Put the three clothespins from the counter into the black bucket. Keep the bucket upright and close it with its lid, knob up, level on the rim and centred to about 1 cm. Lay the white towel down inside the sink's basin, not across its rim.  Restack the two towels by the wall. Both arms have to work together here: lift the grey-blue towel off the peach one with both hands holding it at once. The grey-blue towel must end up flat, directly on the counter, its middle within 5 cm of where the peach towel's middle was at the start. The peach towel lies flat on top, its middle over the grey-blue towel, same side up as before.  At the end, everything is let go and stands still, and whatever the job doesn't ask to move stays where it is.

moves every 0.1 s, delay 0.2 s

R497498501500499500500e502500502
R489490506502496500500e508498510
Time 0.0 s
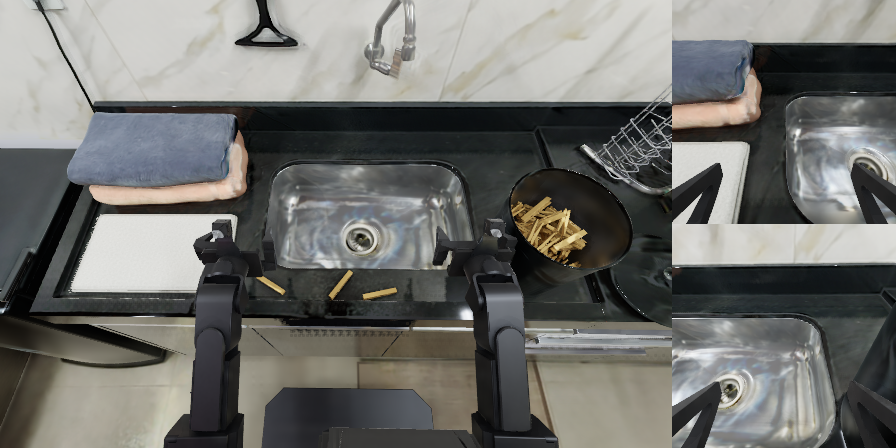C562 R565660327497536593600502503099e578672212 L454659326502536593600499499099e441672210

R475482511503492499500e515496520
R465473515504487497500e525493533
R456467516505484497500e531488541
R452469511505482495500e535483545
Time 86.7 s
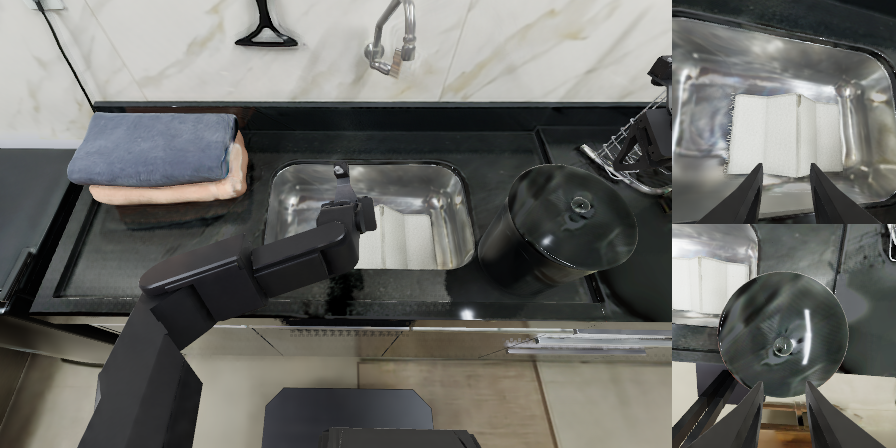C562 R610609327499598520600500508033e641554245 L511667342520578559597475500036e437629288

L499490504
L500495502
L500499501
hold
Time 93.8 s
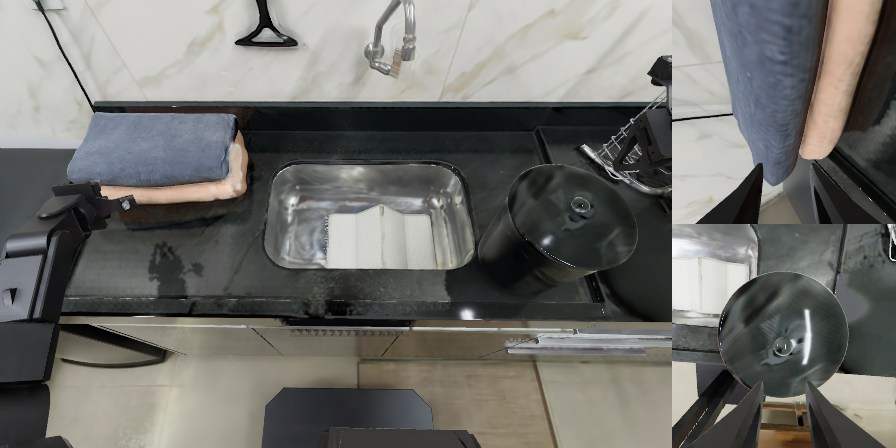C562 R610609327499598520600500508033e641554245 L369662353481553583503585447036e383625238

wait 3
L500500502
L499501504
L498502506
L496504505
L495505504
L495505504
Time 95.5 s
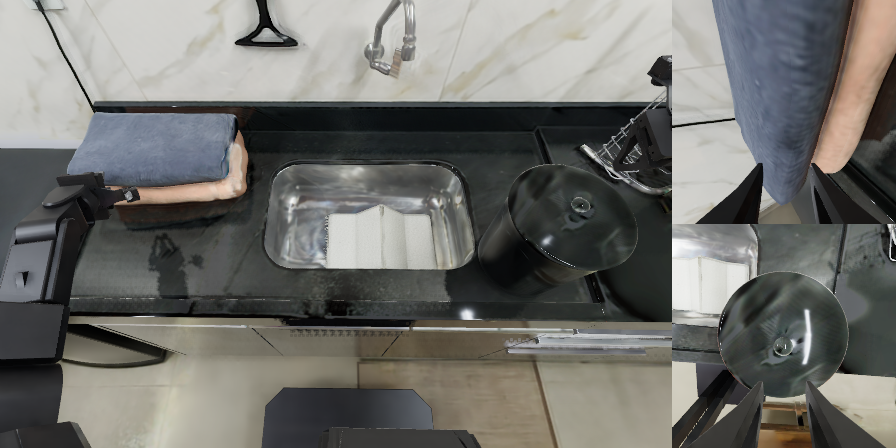C562 R610609327499598520600500508033e641554245 L368663359481552583503585447036e385624244

L496507504
L496507503
L495507503
L495507504
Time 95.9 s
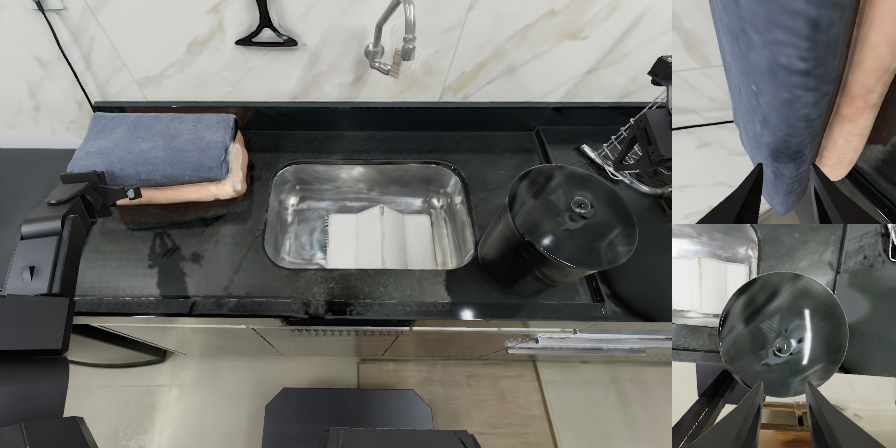C562 R610609327499598520600500508033e641554245 L367664362481552583503585448036e387624247

L496506505
L496505505
L500500500
L500500500500500500500
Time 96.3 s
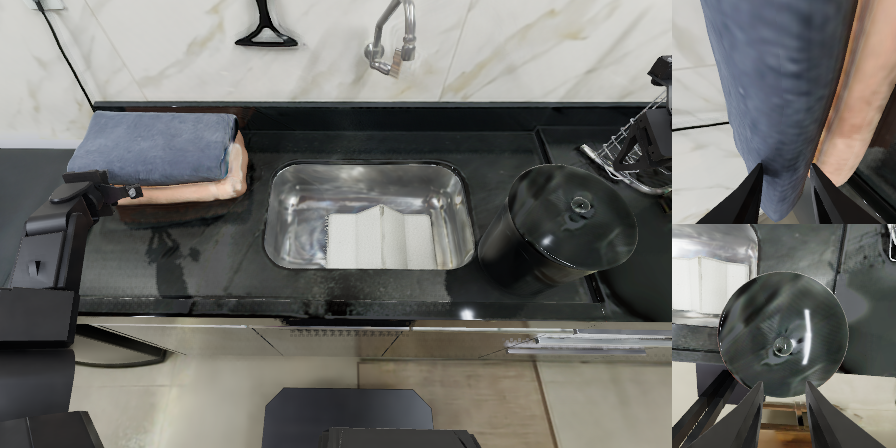C562 R610609327499598520600500508033e641554245 L366666364481552583503585447036e388624250

hold
L499501499
L499501498500500500464
L499500497500500500464
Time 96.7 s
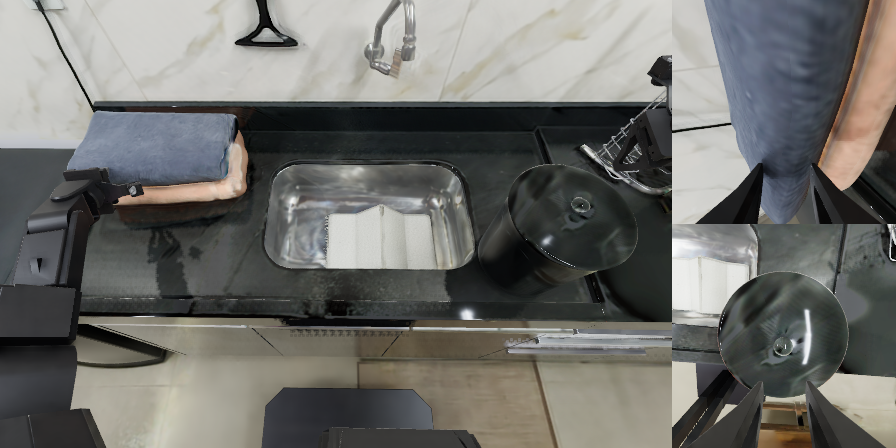C562 R610609327499598520600500508033e641554245 L367666364481552583503585448036e388624250

L499500496500500500479
L499500496499500500492
L500499498500500500492
L500499498500500500492
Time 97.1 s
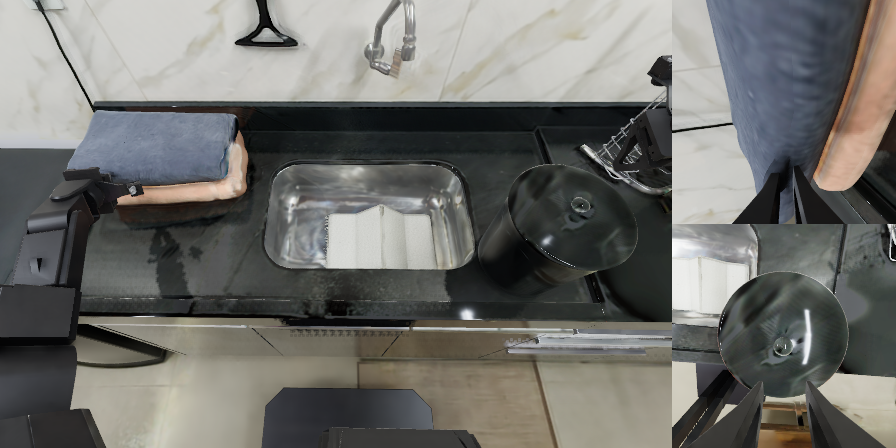C562 R610609327499598520600500508033e641554245 L367665365481551584502585448009e388624250

L500499498
L500499498
hold
L501501498
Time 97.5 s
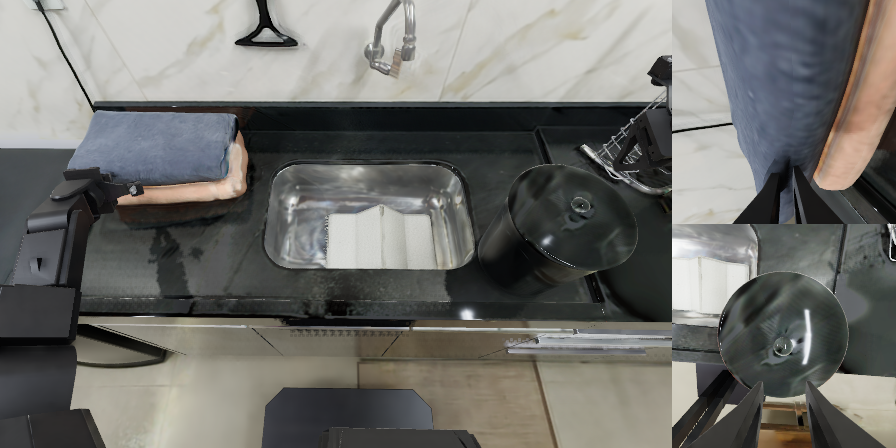C562 R610609327499598520600500508033e641554245 L367665364481552583502585448009e388624250

L500502498
L500502499
L500502499
L499502499
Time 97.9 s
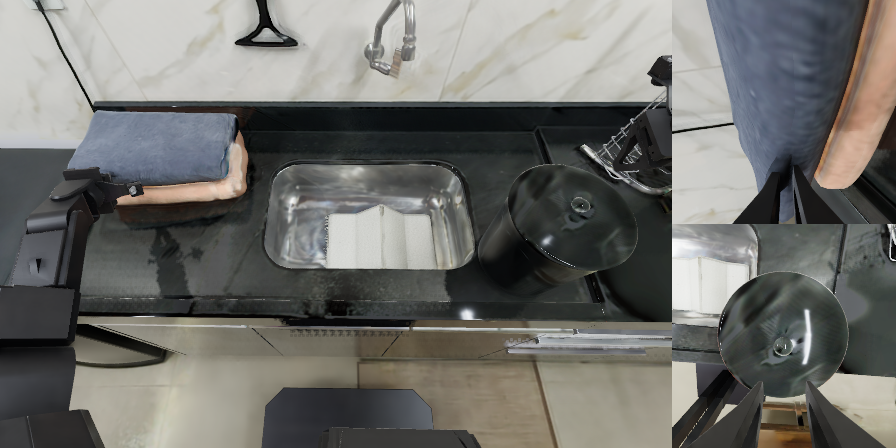C562 R610609327499598520600500508033e641554245 L367665364481552584502585448009e388624250

L499501499
L499502499
L499502499
L499501499
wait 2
L502501497
L504501493
L510501487
L515500483
L521498480
L525496479
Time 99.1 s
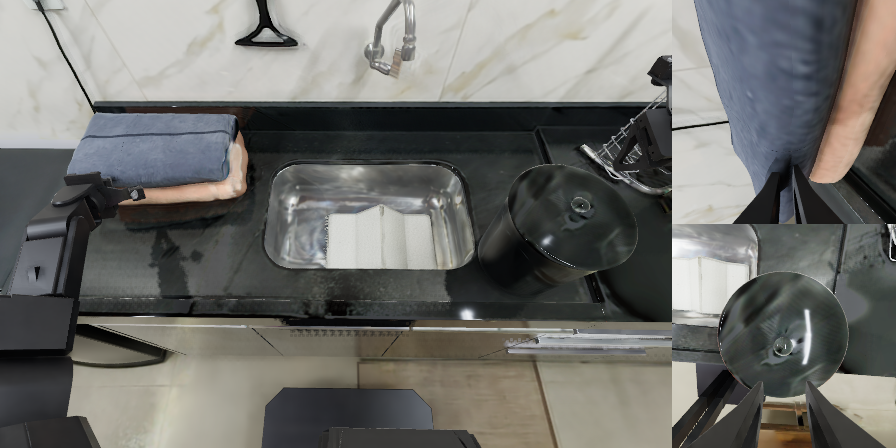C562 R610609327499598520600500508033e641554245 L368666360480552583503585447009e387626246

L527495478
L527494478
L519493489
L517491492
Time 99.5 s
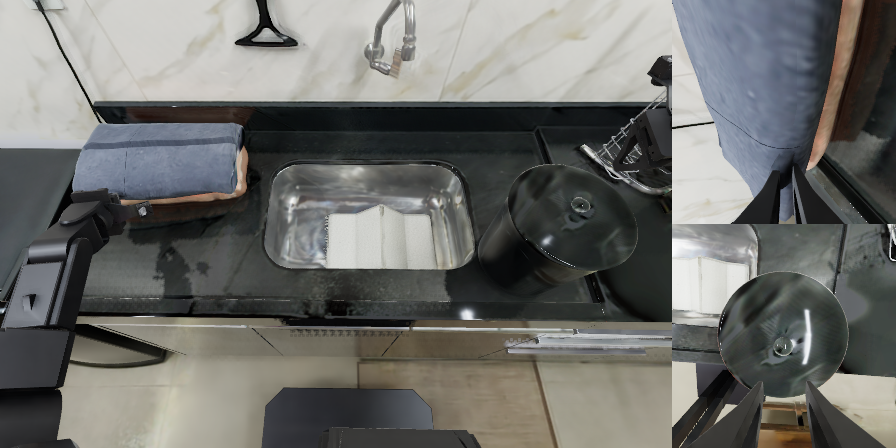C562 R610609327499598520600500508033e641554245 L375667350479553582503584446009e385628236

L515490491
L517492488
L513494493
L511493496
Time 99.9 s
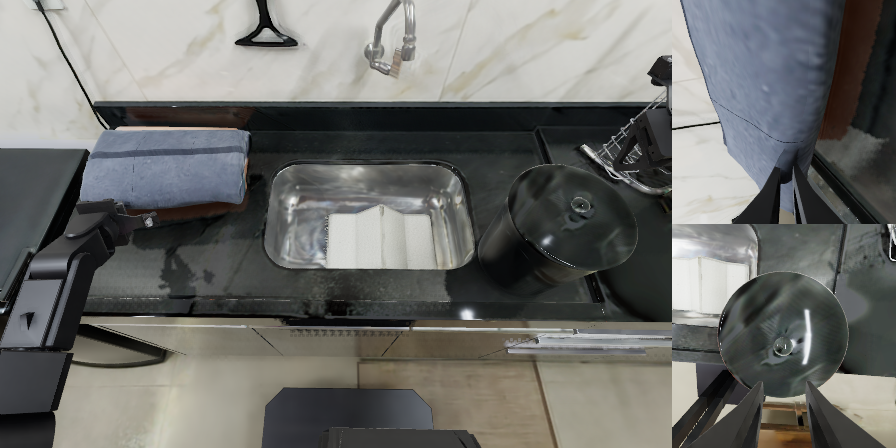C562 R610609327499598520600500508033e641554245 L380666344480553582503584447009e384630230

L509490497501501499492
L510491496
L508490497
L508491497
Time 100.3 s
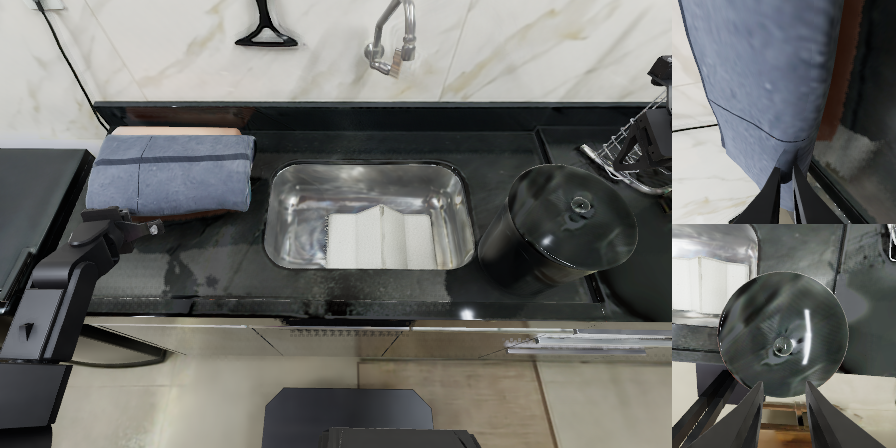C562 R610609327499598520600500508033e641554245 L383667341481554582503583445009e384630226

L506491499
L505490500
L505490499
L504491500
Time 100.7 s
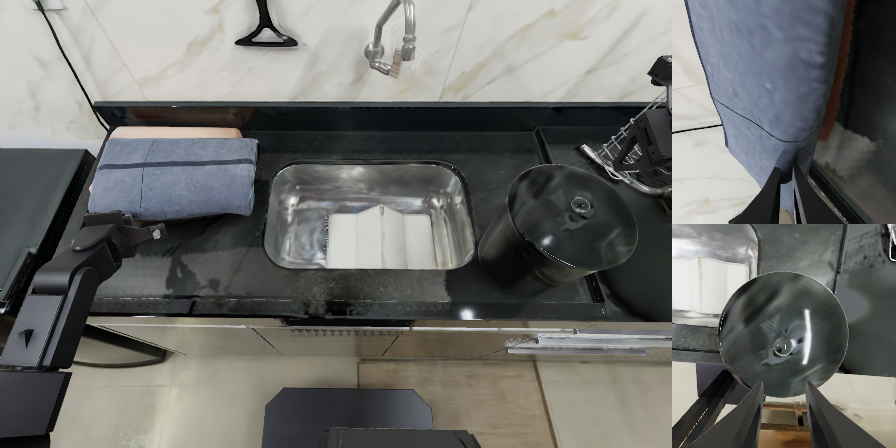C562 R610609327499598520600500508033e641554245 L385667339481555582503583445009e383631225

L503491502
L502490503
L501490503
L501491503
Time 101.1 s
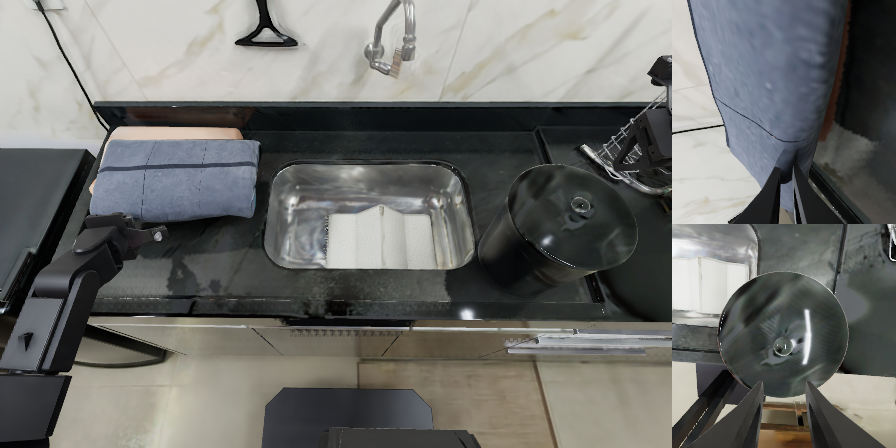C562 R610609327499598520600500508033e641554245 L386667338481555582503583445009e383631224

L501491503
L501492503
L501494503
L500496503
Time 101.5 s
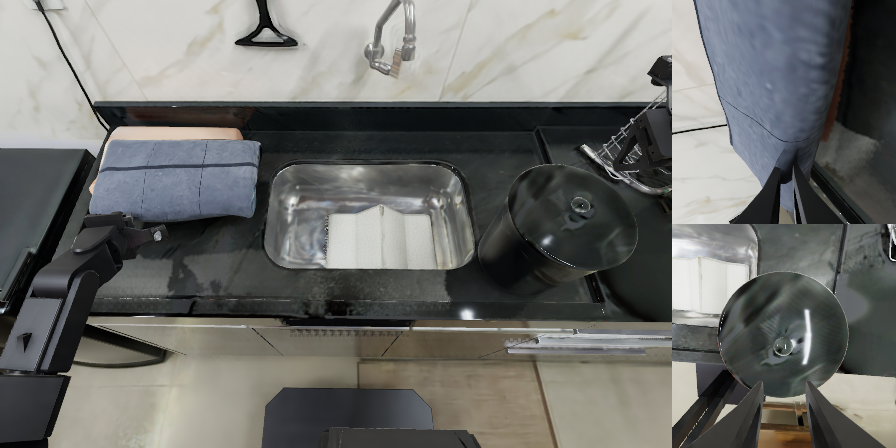C562 R610609327499598520600500508033e641554245 L386666338481554582503584445009e383630223

L500498502
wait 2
R500501502501499500500e500500501
R498502508502497497500e497500507
R495505517504496493500e493500516
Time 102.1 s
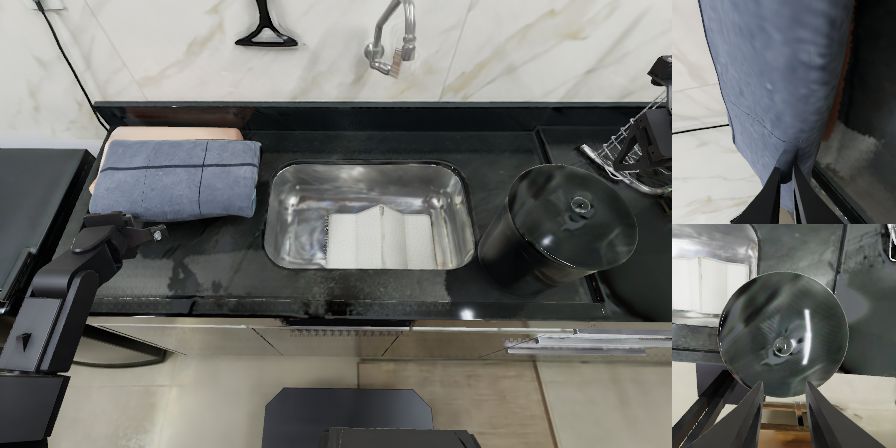C562 R610609327499598521600500508033e640554246 L387666338481554582503584446009e383630223

R489510528506493489500e488500527
R481516534506489487500e483503535
R474518540507486486500e479506540
R465521544509483486500e475510544
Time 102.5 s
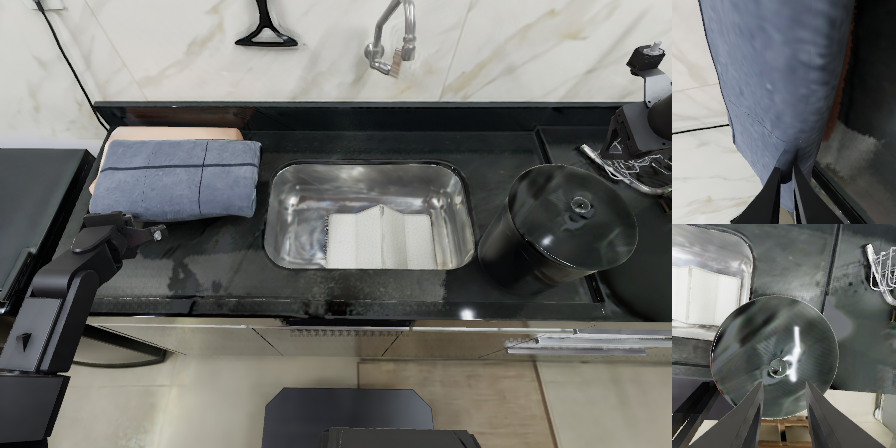C562 R607610335508595529598486516033e637554252 L387666338481554582503584446009e383630223

R455526547510480485500e471515548
R443532545510478486500e466522550
R429538542510475488500e462528550
R418542535510473489500e458534548
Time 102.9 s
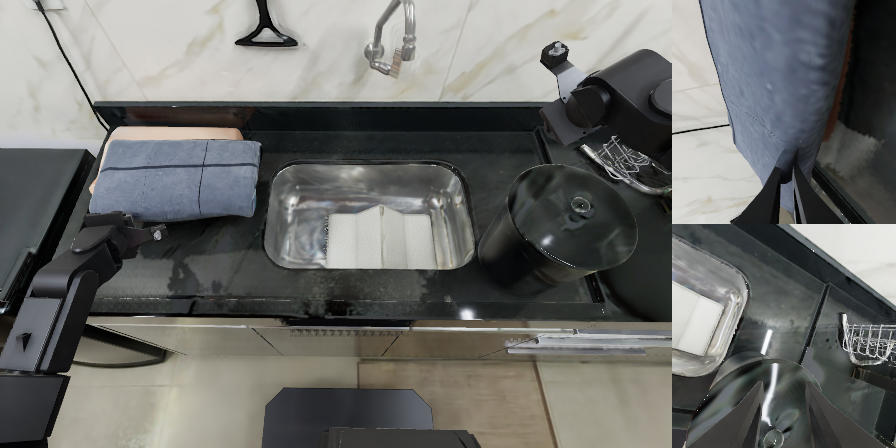C562 R592616355519585549584460537033e627558269 L387665338481554582503584446009e383630223

R408547526509472491500e454541545
R399551516509470493500e452546540
R393553504508469496500e450550534
R390553491507470498500e449553527
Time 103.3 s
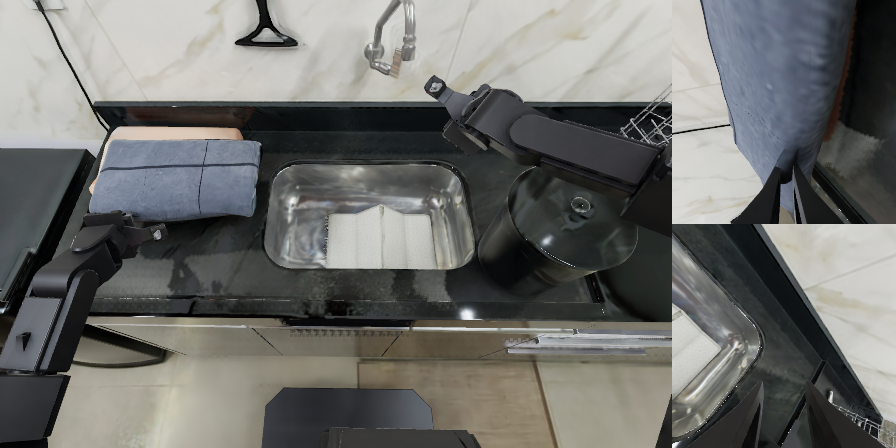C562 R556630369507571570554438557033e610571288 L387665338481554582503584446009e383630224

R391550480507471500500e448555520
R394547470506472502500e449554513
R401543462505475503500e451552506
R409536458504477503500e454549501
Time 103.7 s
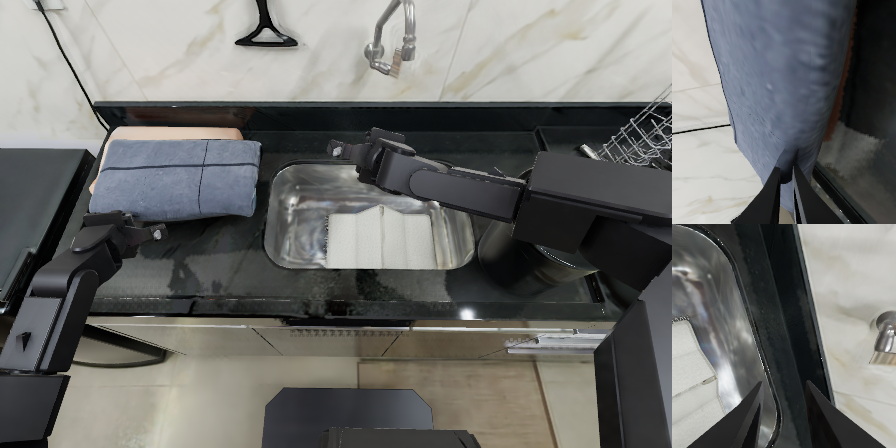C562 R511648365475560576522427565033e589591298 L387665338481553582503584446009e383630224

R418531455503479504500e457545496
R430524457502483504500e462539493
R443520461501486503500e468533492
R454514467501489504500e474527492
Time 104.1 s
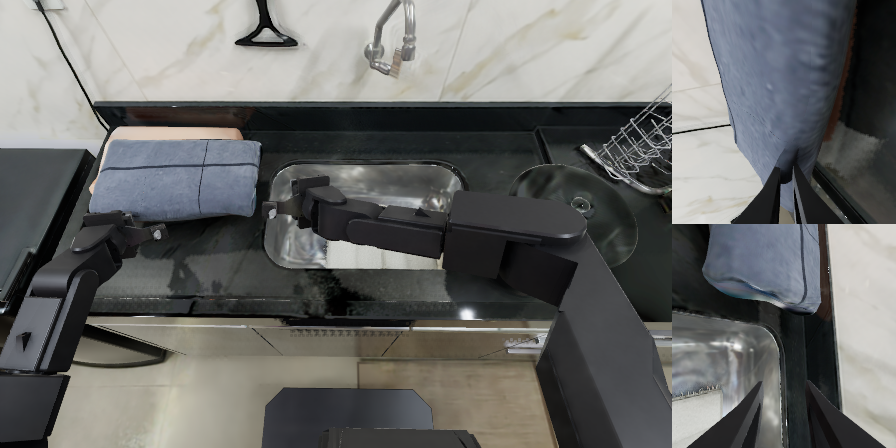C562 R473659348447551567503422562033e571608300 L387665338481553582503584446009e383630224

R469511476501493503500e481520493
R483509486500497502500e490514495
R495506495e496508497
R500505500
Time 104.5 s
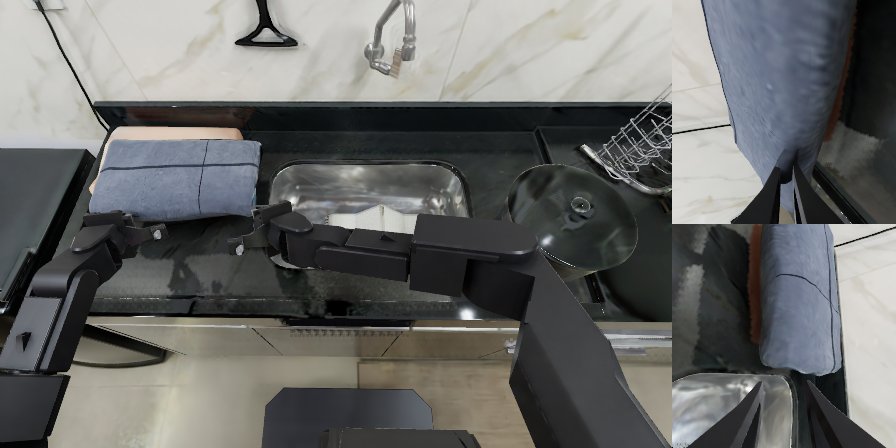C562 R456663336435547559496420559033e561617297 L387665338481553582503584446009e383630224

R501504501
R501504501
R501504500
R501503500
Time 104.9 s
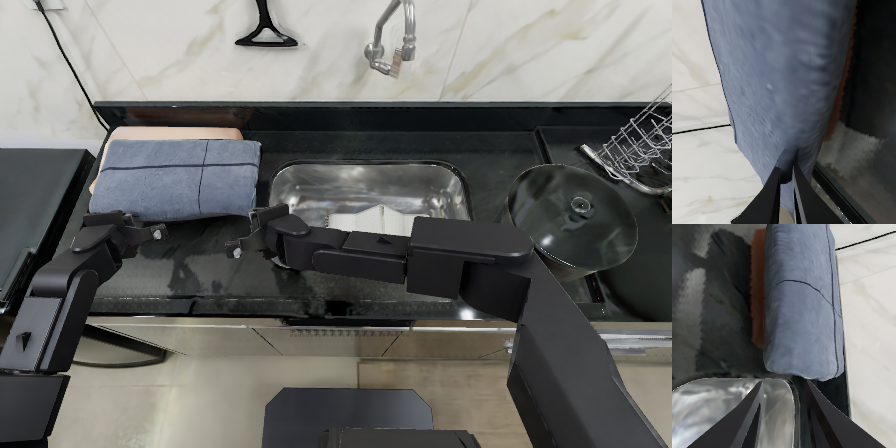C562 R455663335434547559496420559033e560618297 L387665338481553582503584446009e383630224

R501504499
R501503499
hold
hold
hold
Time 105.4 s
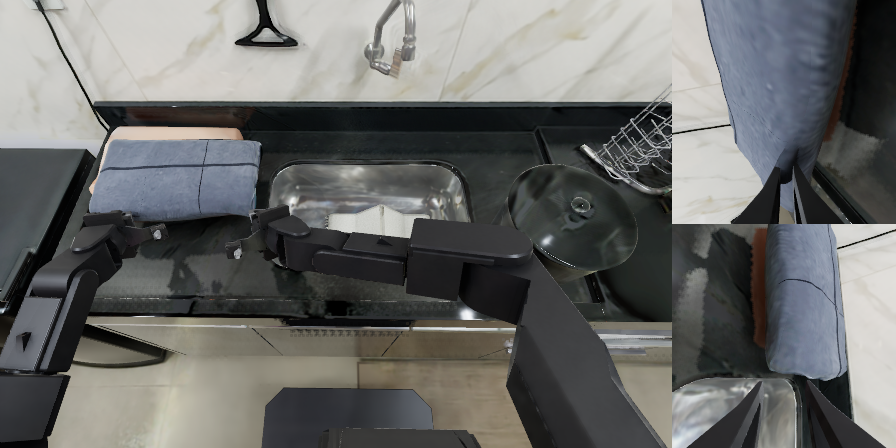C562 R455664335434547559497420560033e560618297 L387665338481553582503584446009e383630224

R499501502
R497501503
R495502504
R491501502
R492501502
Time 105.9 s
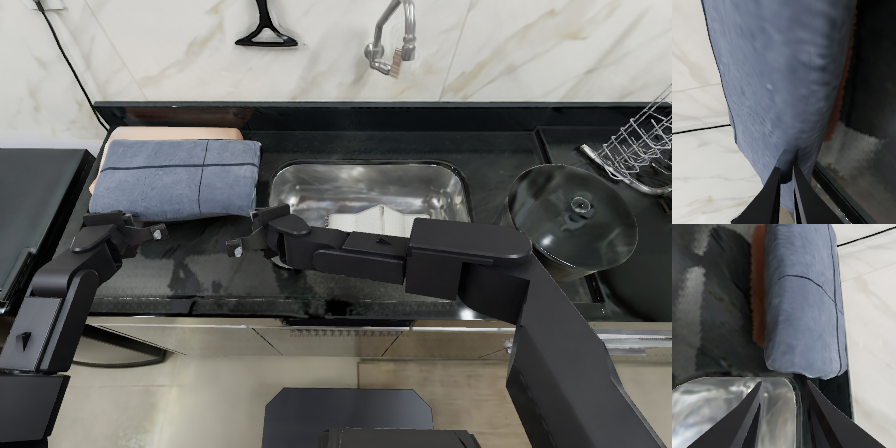C562 R455665336435547559497420560033e560618297 L387665338481553582503584446009e383630224

R493501502
R494502503
R494502503
R493501503
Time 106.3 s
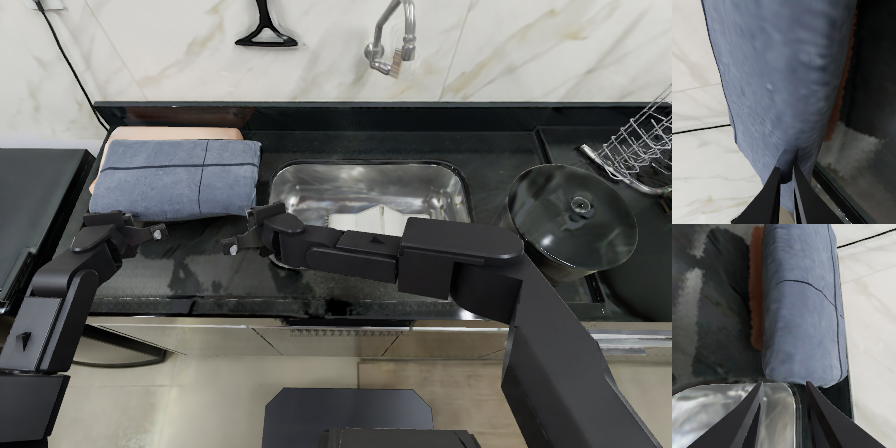C562 R453665337435547559497420560033e557618297 L387665338481553582503584446009e383630224

R493501503
R493501502
R493501502
R493502503
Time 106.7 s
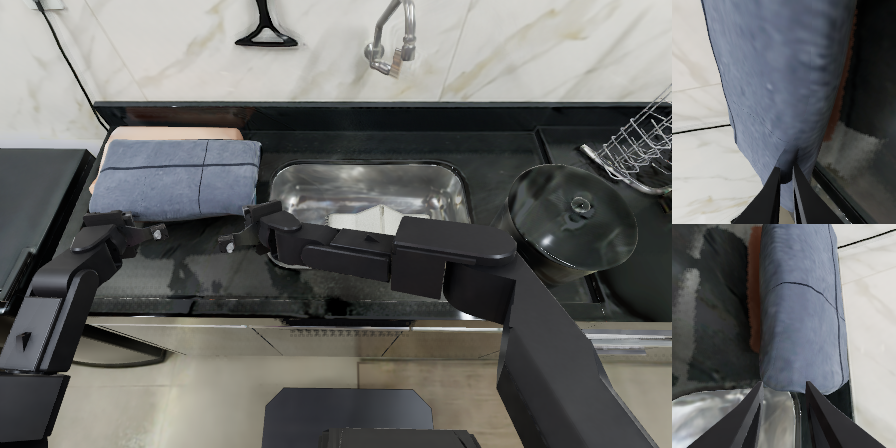C562 R451666339435547559497420560033e554618296 L387665338481553582503584446009e383630224

R493501503
R494502503
R494502503
R495502502
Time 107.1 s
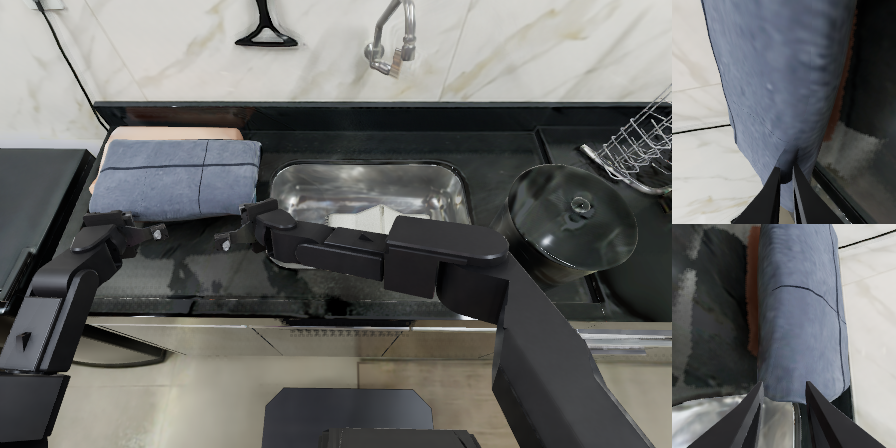C562 R449667340434547559497420560033e552618296 L387665338482553582503584446009e383630224

R495502502
R494503502
R494504503
R494504503
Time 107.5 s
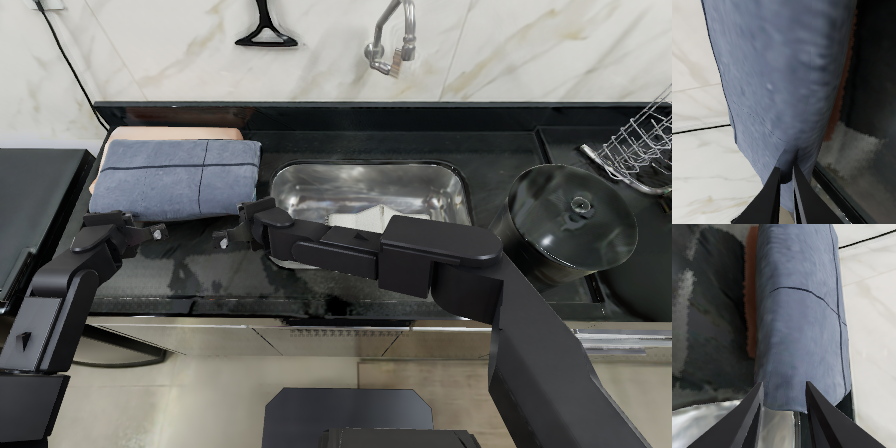C562 R447667342434546560497420559033e549618296 L387665338482553582503584446009e383630224

R494505503
R494505503
R494505503
R494505503
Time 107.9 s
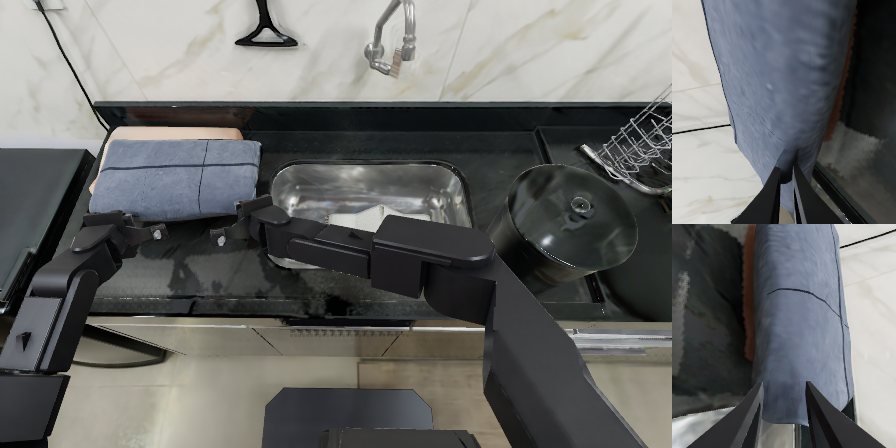C562 R445668344434546560497420560033e546618296 L387665338482553582503584446009e383630224

R494504503
R494504504
R494504504
R500500500
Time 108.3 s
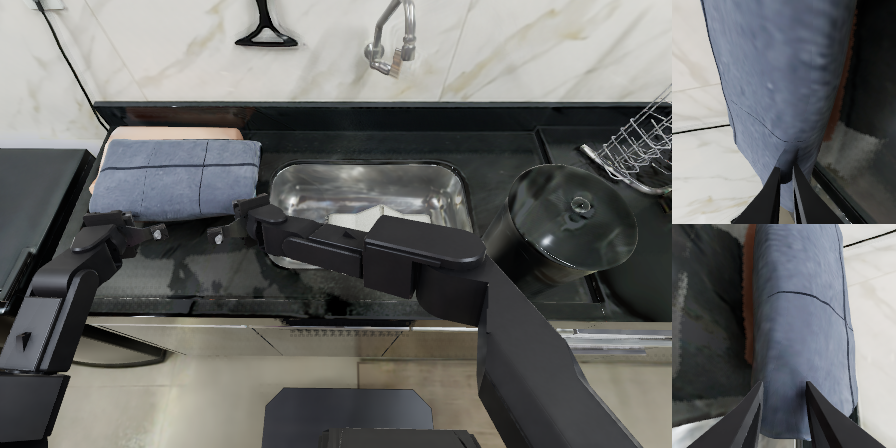C562 R443670345434547559497420560033e543618295 L387665338481553582503584446009e383630224

R500500500
hold
hold
R501499499500499500468
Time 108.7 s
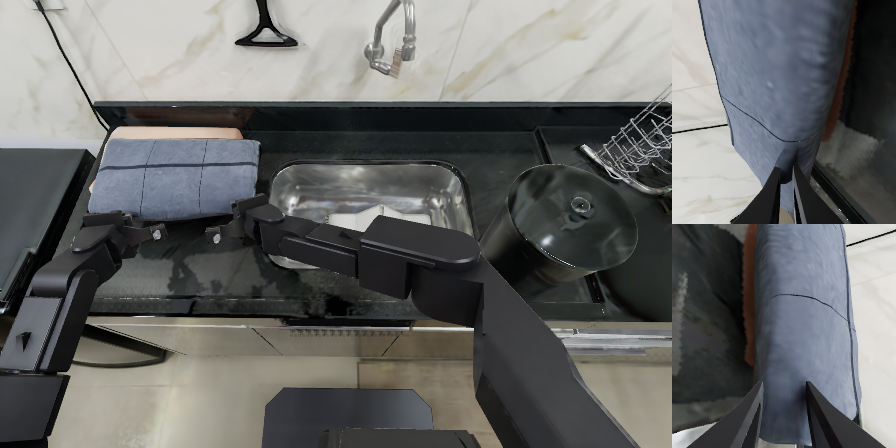C562 R442671345435547559497420560033e542618295 L386665338481554582503584446009e383630224

R502498499500500500468
R502498499500500500481
R503498500500500500492
R504499501500500500492
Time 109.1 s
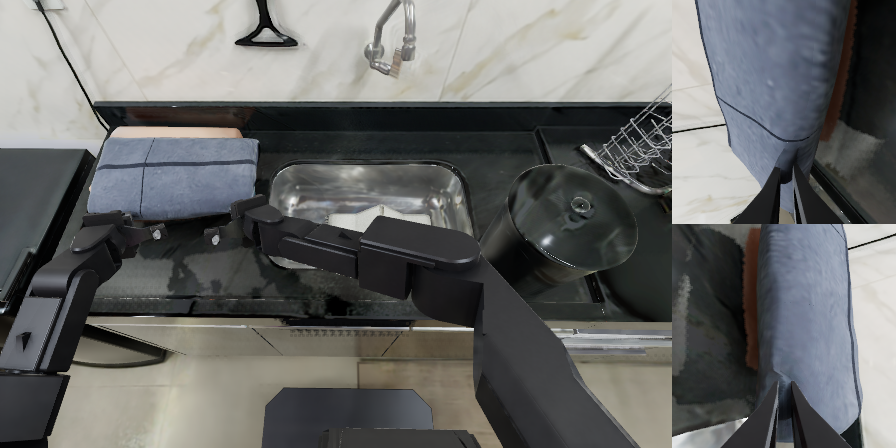C562 R442670345434547559497420560009e542618295 L386665338481553582503584446009e383630224

R504500502500500500492
R504500502
R505500502
R504500502
R503500502
R503500502
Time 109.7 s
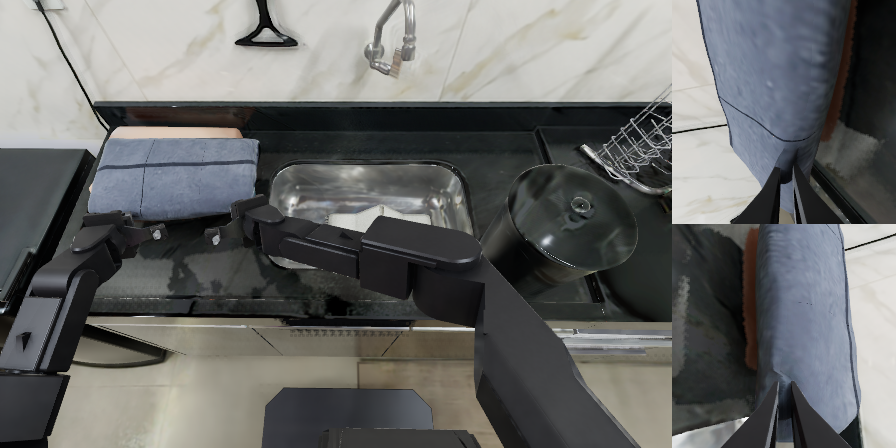C562 R442670344433546559497420560009e542618295 L386665338481554582503584446009e383630224

R502500502
R502501501
hold
hold
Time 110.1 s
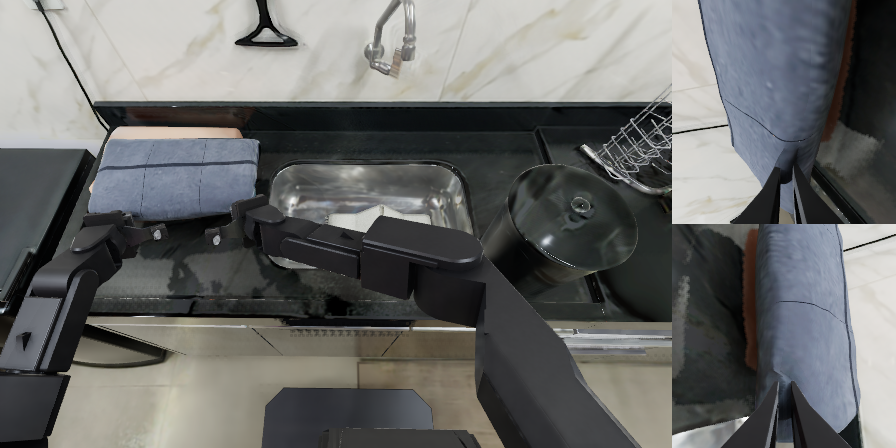C562 R442670344433546558497420560009e543618295 L387665338482554582503584446009e383630224

R501497501 L500497500
R502495500 L502495500
R503487500 L504489501
R504480501 L505484502501501500492
R504472502 L504476504502502500492
R502468501 L504471504502502501492
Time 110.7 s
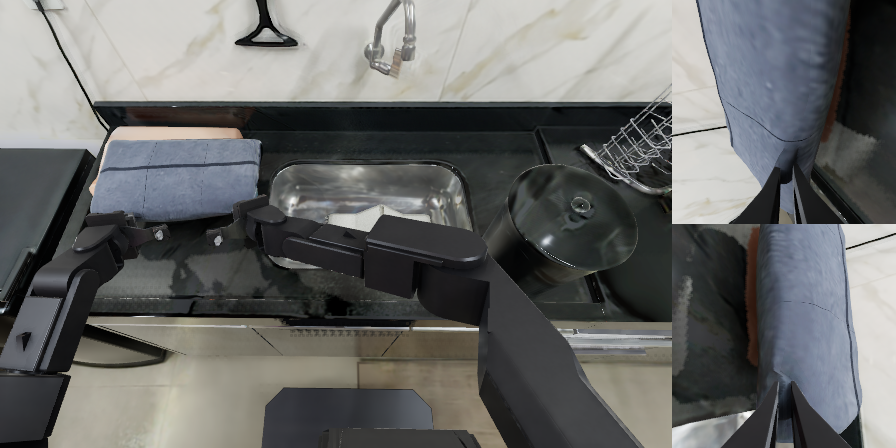C562 R444669344434548558496421561009e545617296 L388665337482555581503583444009e383630224

R500464503 L502466507502502502492
R500461505 L501463510502502501492
R498457509 L498459514503501500492
R496455510 L497457516503501501492
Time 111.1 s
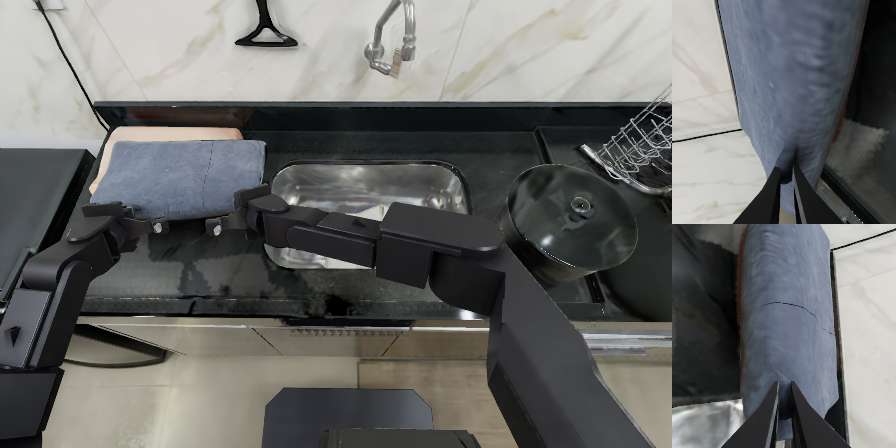C562 R446659345435548559496421561009e549613298 L391657339484556582501583444009e382628226

R494453510 L495456517
R494452510 L494456517502501501492
R495452511 L493457517
R494453511 L492460517501500501492
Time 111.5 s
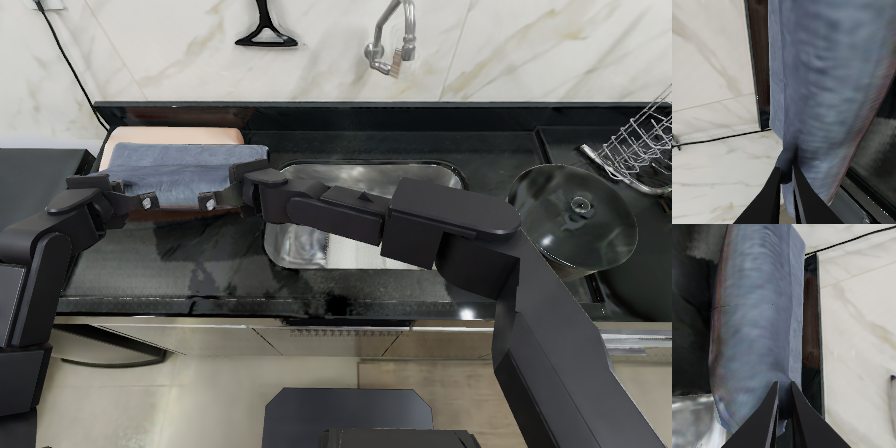C562 R447645350435548559496421561009e551604301 L392642345487554583500584446009e381624233

R494455512 L492462519
R493454513 L491464519500500500492
R493453515 L491465520
R494452518 L490465520
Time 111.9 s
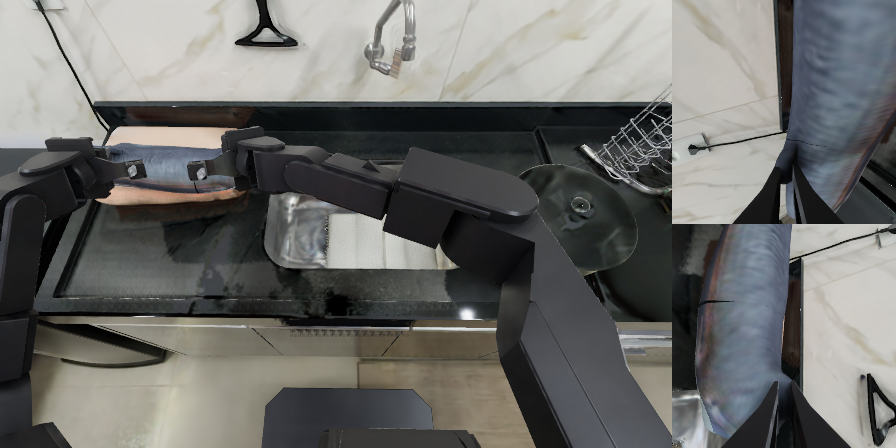C562 R447632354435549558496421561009e552595303 L393628351489553584497584446009e381618241

R493453519 L492464521501499499492
R493454519 L491464522
R494464517 L492474519
R495472515 L491484517500498500492
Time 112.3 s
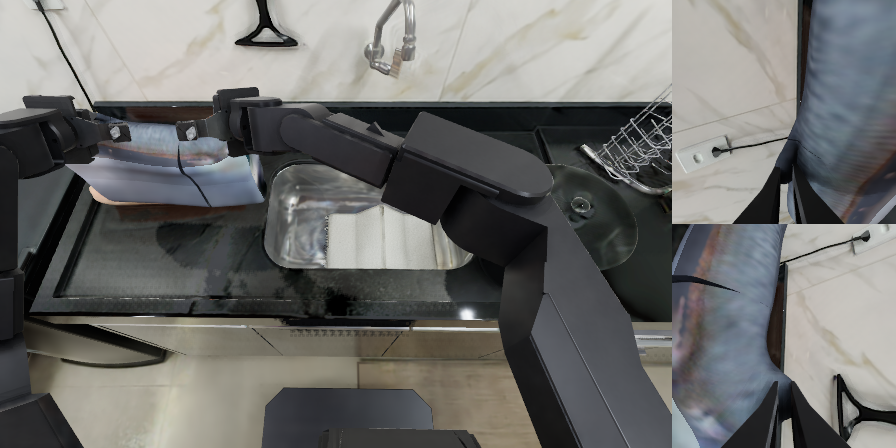C562 R447615361434548558496421561009e550584303 L393612359492553584497584447009e382610251

R494492509 L492507511
R493507505 L491520506
R491523499 L490537501497498500492
R492537495 L491549498496498500492
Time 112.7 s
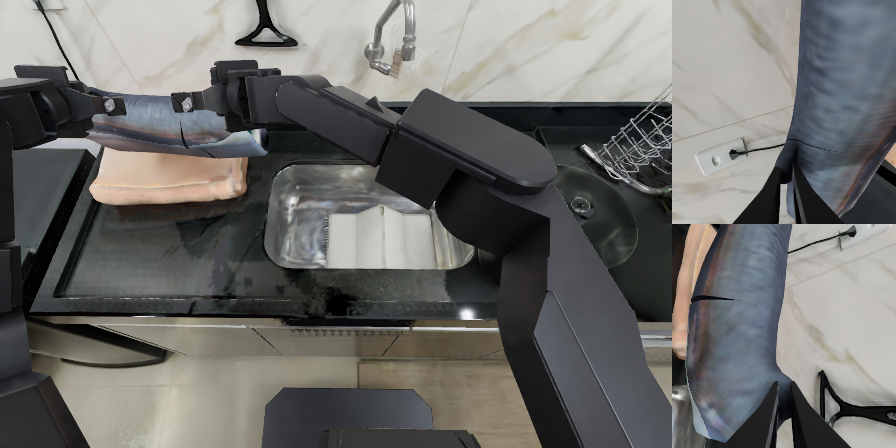C562 R448609367435547559497420560009e548580303 L394606366493551586496586449009e383606257

R492532494 L491541496495498500492
R491526488 L491534491496498500492
R491520486 L490530487
R489521472 L488530474499497501492
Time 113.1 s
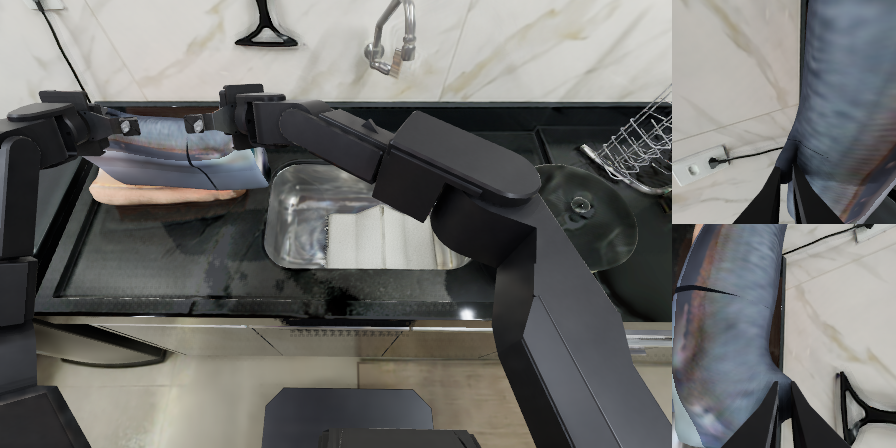C562 R448621367435548559497421561009e547586303 L394618366494552585496585447009e383610254

R486521460500497501492 L485529464498497501492
R485513456501496501492e506514499 L484519462499498502492
R485512455501496501492e504513499 L485514462
R488508465500496501492 L486511473499498502492
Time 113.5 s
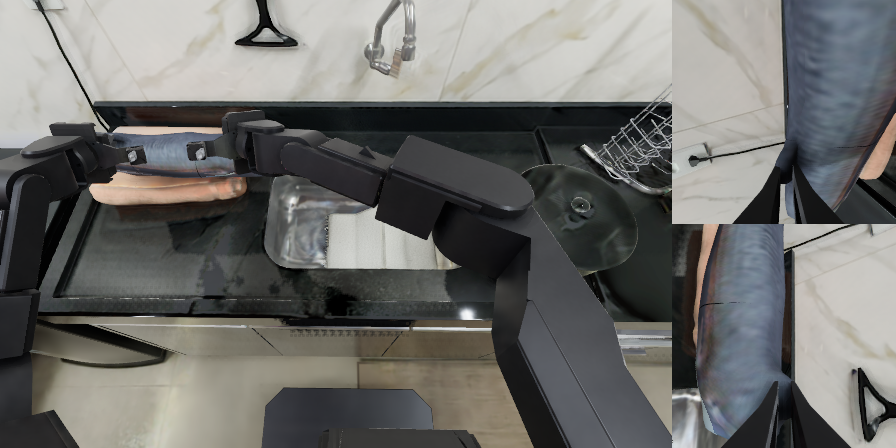C562 R447629360437548561498420561009e549593303 L392628357493552585497585447009e381615245

R489512466499496502492 L488516474498498502492
R490514466500497502492 L490519471
R489514469500496501492 L488519474497498502492
R489517468500496501492 L489520475497498502492
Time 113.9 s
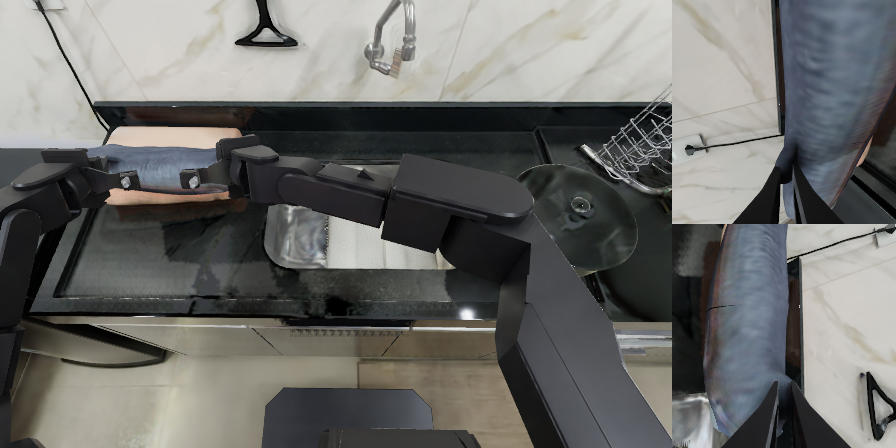C562 R446633349436547561498420560009e551597302 L391632347493551586497586449009e378616234

R490517468 L490519474
R490516469499497501492 L489520475498498501492
R490519468498497501492 L490523476497498501492
R491518469 L489521475
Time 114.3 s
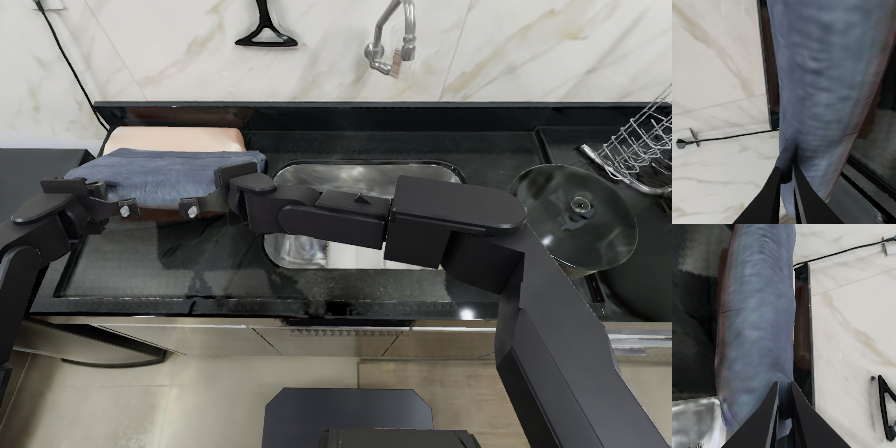C562 R444640340436547561498420560009e551603301 L389639338492552585497585448009e376616223

R490517471499497500492 L489519477497498501492
R490520470498497500492 L491524477495499501492
R489518470498498501492 L488521477497499502492
R489516473498497501492 L488519479496498502492
